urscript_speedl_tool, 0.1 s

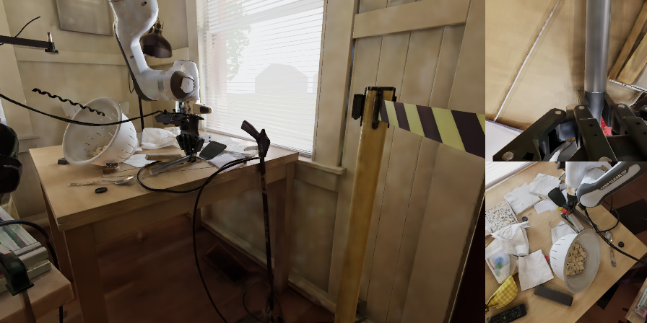R -197 263 942, 0 100 0, -80 0 60, 19. Camera 283, 0 28 96, 100 0 0

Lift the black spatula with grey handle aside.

speedl(in_tool([0.003, 0.001, -0.001, 0.00, 0.00, 0.00]), a=5)
rq_move(240)
